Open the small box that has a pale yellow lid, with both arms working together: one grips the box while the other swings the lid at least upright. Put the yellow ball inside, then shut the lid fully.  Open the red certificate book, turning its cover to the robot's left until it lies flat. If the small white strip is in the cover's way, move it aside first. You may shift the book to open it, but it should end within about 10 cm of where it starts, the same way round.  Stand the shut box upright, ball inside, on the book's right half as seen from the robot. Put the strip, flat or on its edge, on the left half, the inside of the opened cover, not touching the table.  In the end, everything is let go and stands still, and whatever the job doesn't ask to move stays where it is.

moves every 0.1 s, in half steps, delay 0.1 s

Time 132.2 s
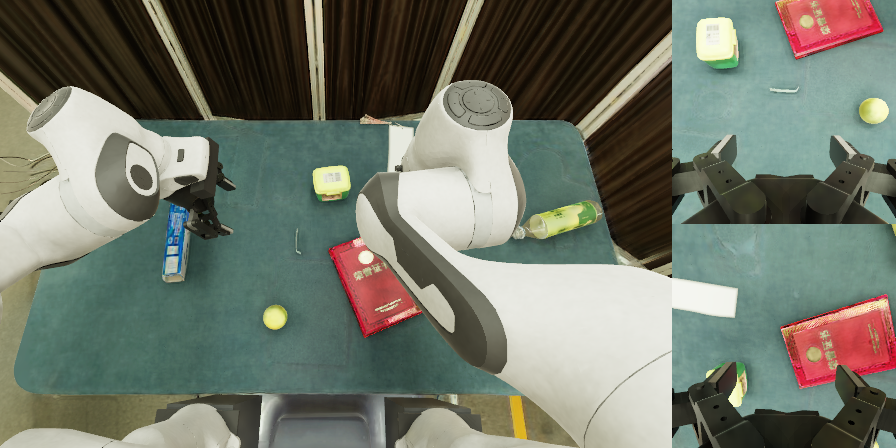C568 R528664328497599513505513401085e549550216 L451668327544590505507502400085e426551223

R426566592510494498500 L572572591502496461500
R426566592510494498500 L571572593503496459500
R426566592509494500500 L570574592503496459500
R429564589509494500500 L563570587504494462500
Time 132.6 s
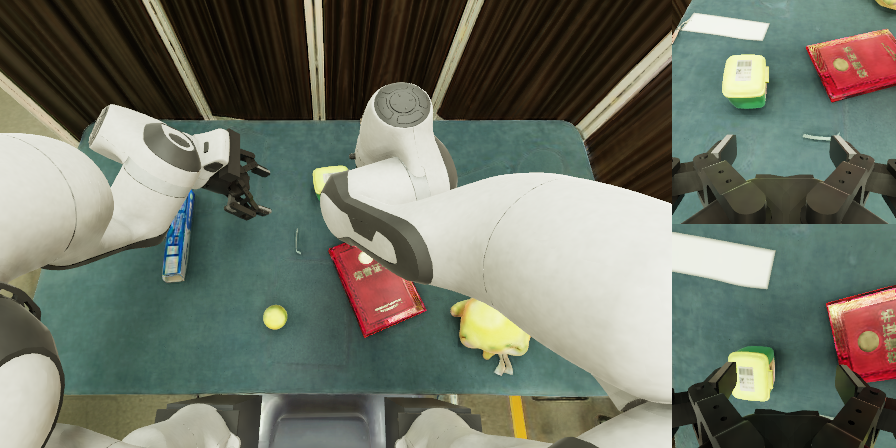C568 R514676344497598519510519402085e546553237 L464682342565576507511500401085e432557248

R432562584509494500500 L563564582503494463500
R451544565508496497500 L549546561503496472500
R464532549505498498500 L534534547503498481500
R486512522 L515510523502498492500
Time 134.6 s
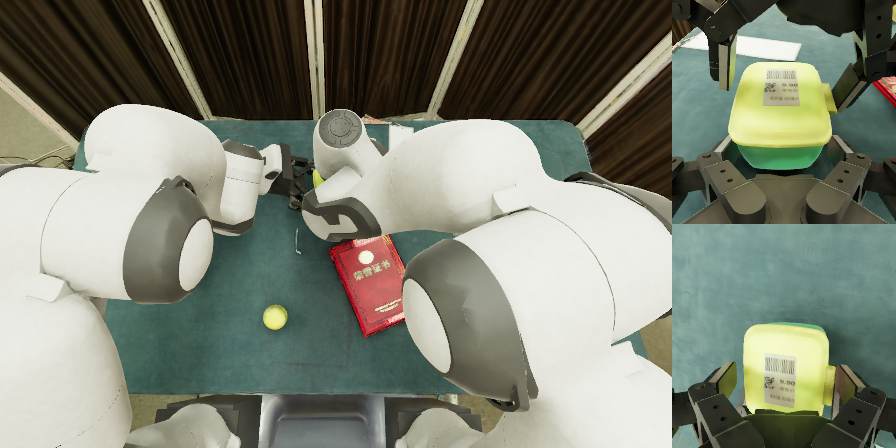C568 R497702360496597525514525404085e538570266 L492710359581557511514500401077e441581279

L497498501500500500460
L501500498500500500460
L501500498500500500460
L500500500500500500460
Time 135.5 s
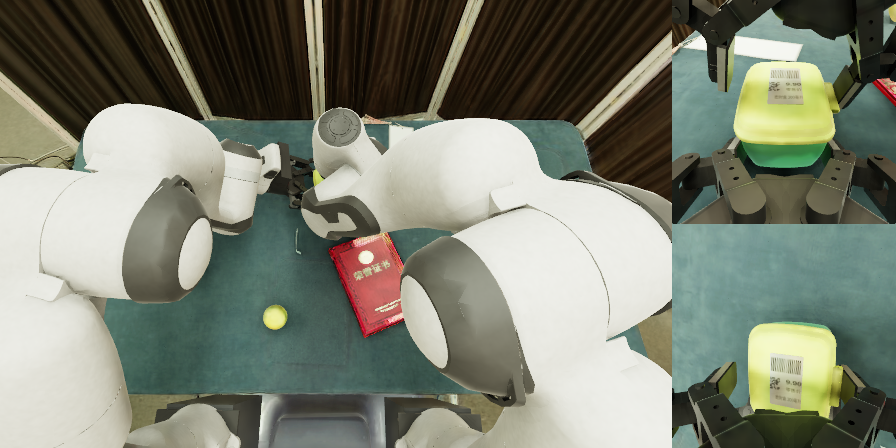C568 R497703361496597525514525404085e538570267 L491710359581557511514500401065e441581279

R500454509
R499444515
R497444528
R494448533
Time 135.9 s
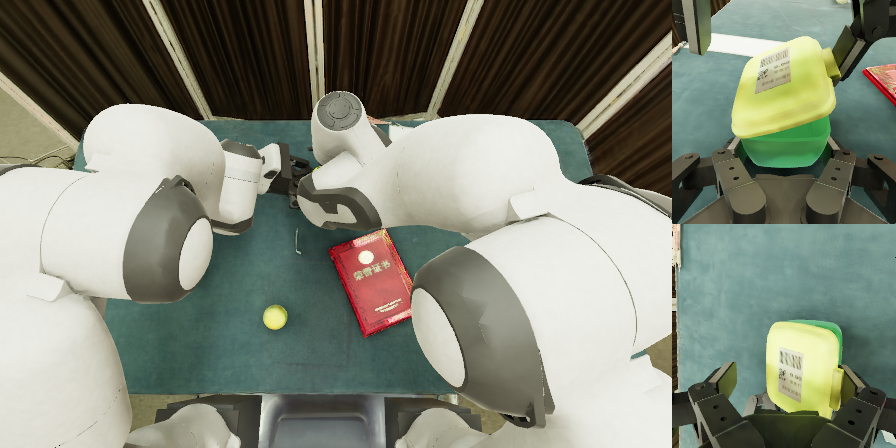C568 R497693365497597526513526404085e539568264 L491710359581557511514500401065e441581279

R493454544
R492460550
R491474561
R489486564
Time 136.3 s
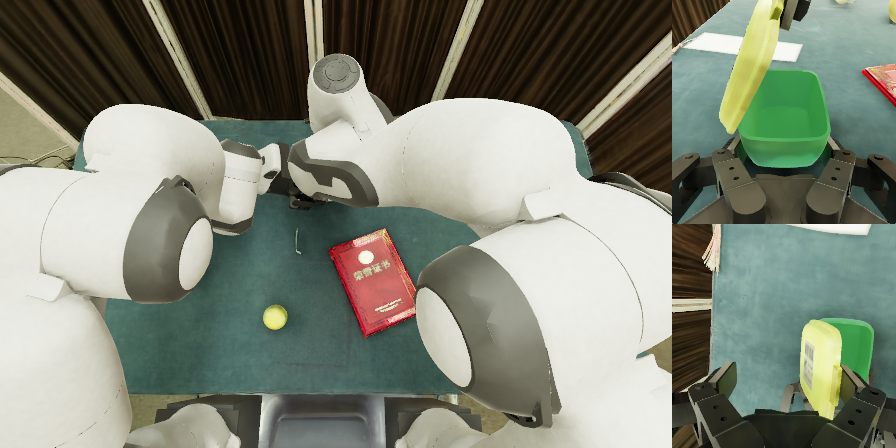C568 R496684375497597526513526404085e539569266 L491710359581557511514500401065e441581279

R490498558
R491500547
R494502524
R498500508
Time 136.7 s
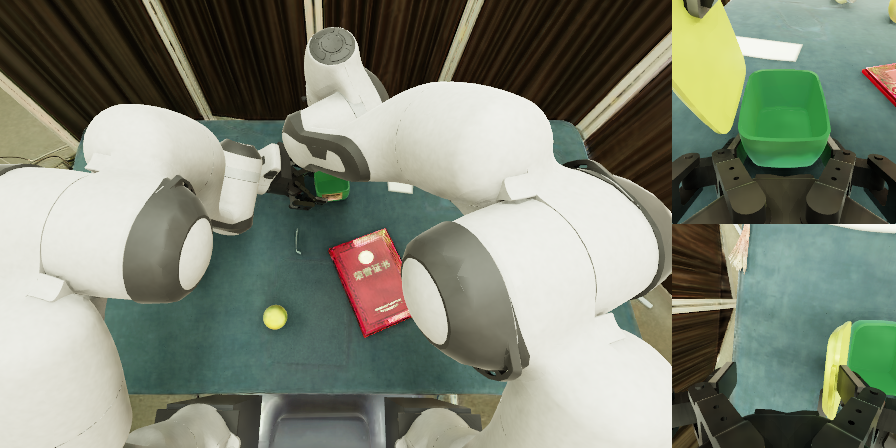C568 R494684385497597525513526404085e539574271 L491710359581557511514500401065e441581279

R500498496
R500498496
R500498496
R499498497
hold
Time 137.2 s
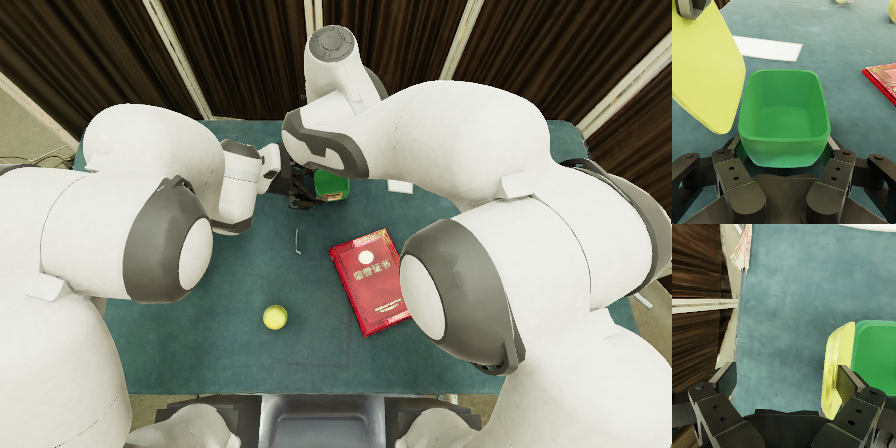C568 R494684385497597525514525404085e538575272 L491710359581557511514500401065e441581279

hold
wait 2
R515474492 L500500500500500500520
R531448484 L500500500500500500520
R556432443494494504465 L477484497500500500520
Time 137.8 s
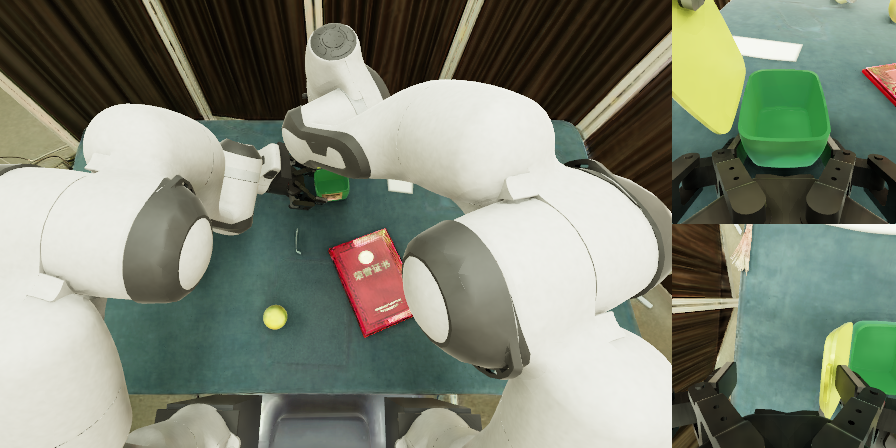C568 R496681384496597525514525404085e540572269 L491710359581557511514500401068e441581279

R567438409487488507465 L455468495500500500513
R577462386484486510468 L432452462495496511496
R577470389484486510478 L428448434487492520491
R572488386484486510488 L455462391481488537494
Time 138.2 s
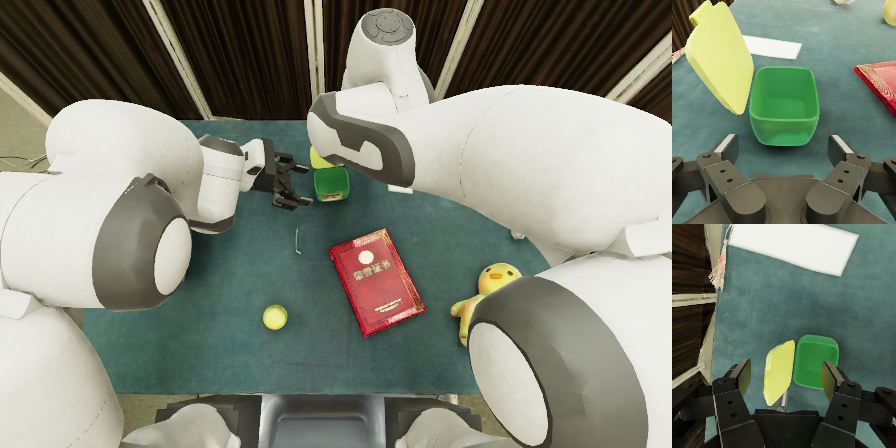C568 R512669363490598514522516404052e547559251 L479703354577563511517497401076e438573271

R575494386486486511500 L476476375479484545500
R577500385486486509500 L486490369477482549500
R577502386486486509500 L484488375476482546500
R571524393487488507500 L479486397480486539500
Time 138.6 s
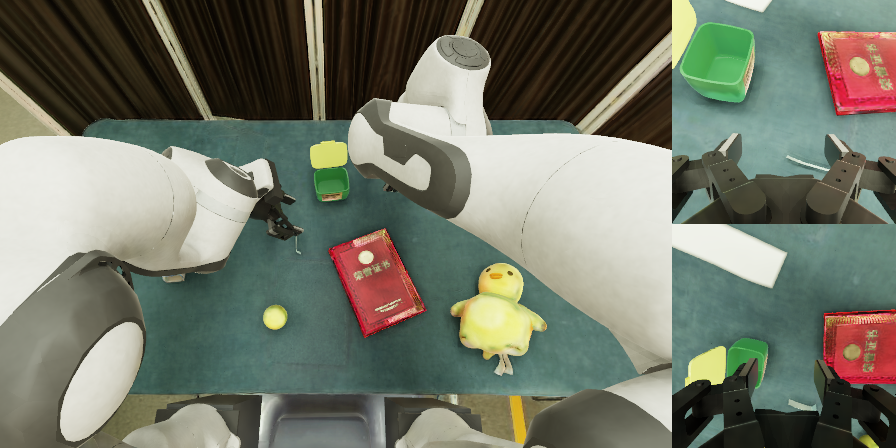C568 R528669339483599501531507405050e550552236 L475699329551586507531489406076e439559251

R571544397487490507500 L481486407482488536500
R565570410490492506500 L484490418484488530500
R556578423493492505500 L484490422484490530500
R539564446496494503500 L484490426486490527500
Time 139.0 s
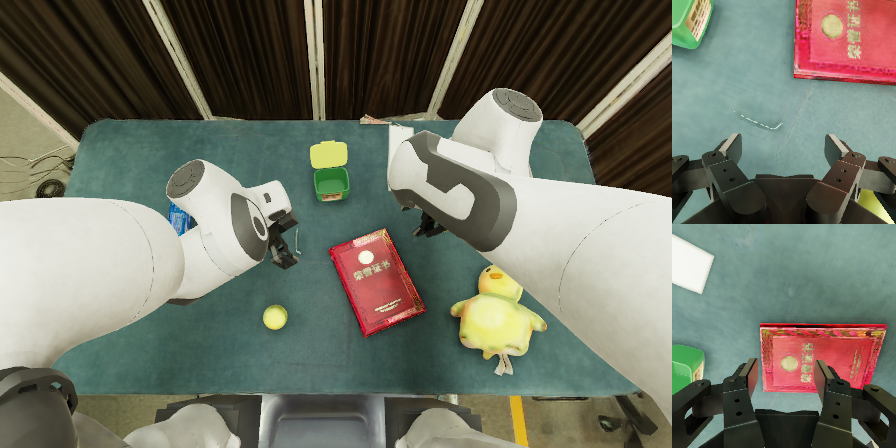C568 R542681319479597492537500407050e551551229 L472697312530595500542487410076e436553237

R527548465496496503500 L484490426485490528500
R512518490 L483488419484488530500
R504504500 L484488413485488533500
R500498504 L480486404483486536500
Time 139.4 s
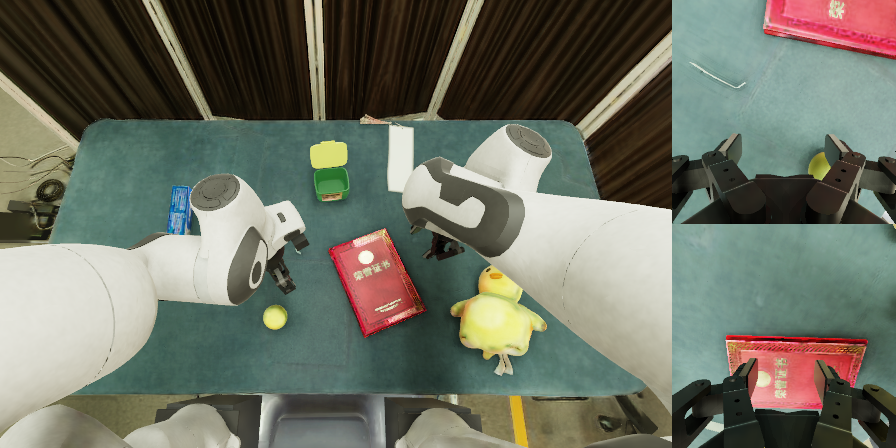C568 R545687314478597490539499408050e552551230 L469695298512599492550487415076e432551228

R498498504 L479486397482486540500
L484486418484488532500
L490488441490490524500
L491498473495496511500
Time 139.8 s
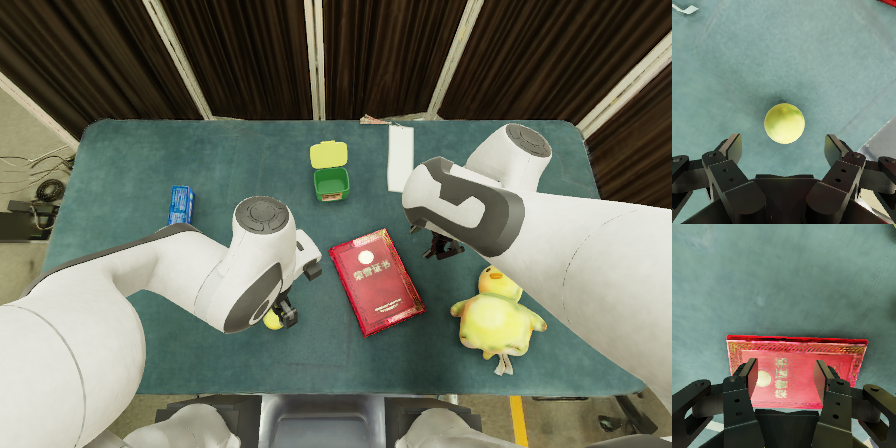C568 R545687315478597490539499408050e552551230 L466692280490598481561491421076e430550218

L495500488
hold
hold
hold
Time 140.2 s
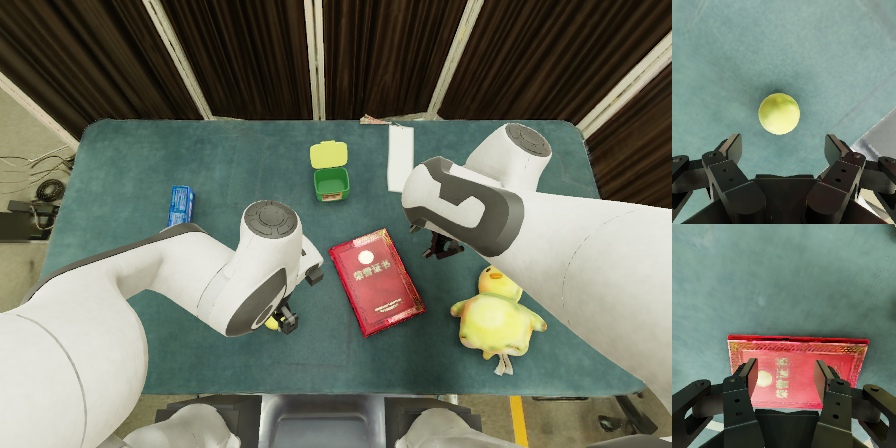C568 R545687315478597490539499408050e552551230 L466692278486597479562492422076e430550217

hold
hold
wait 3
L500520500
L499540502
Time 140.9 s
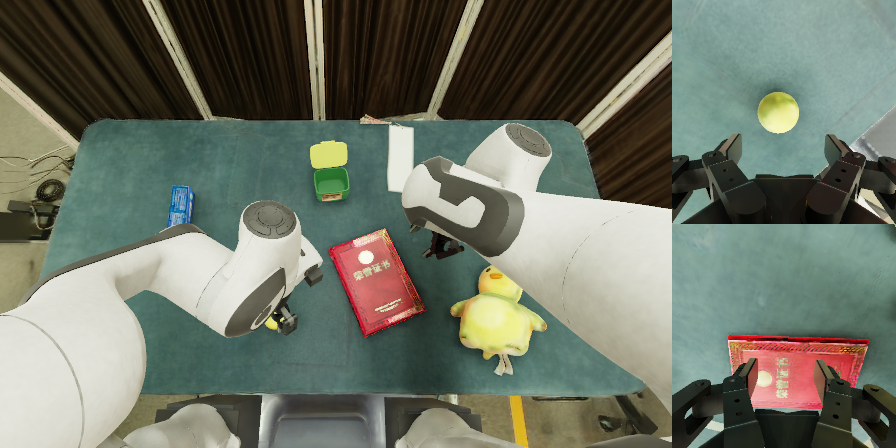C568 R545687315478597490539499408050e552551230 L465692277487597479562491422076e430550218

L499564502
L497570505
L497558505
L497546505
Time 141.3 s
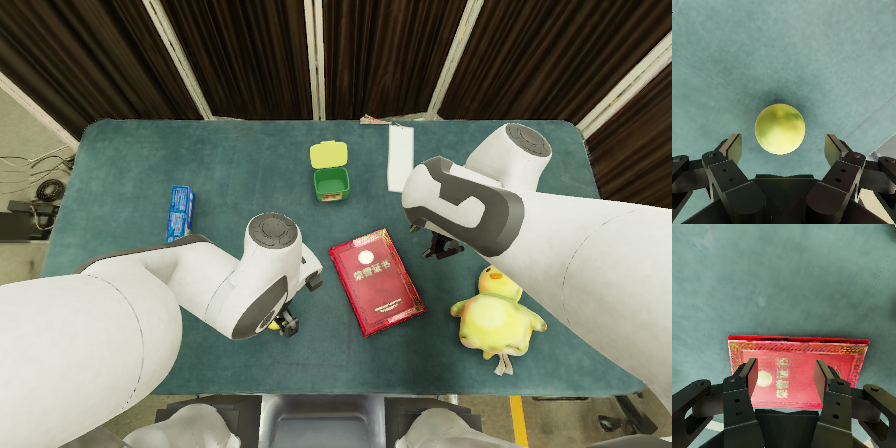C568 R545687315478597490539499408050e552551230 L465704277487597478562491422076e435551228

L500522504500500500460
L500508504500500500460
L500500504500500500460
L499500502500500500460
